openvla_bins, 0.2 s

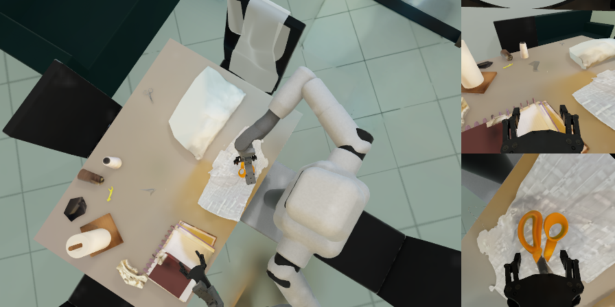R 71 37 1344, 3 26 96, -97 22 -3, 72. L -171 435 1139, -56 -75 36, 82 -56 10, 72. Camera 1356, 0 -13 -99

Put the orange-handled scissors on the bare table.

128 129 128 128 128 128 114 128 128 128 128 128 128 255
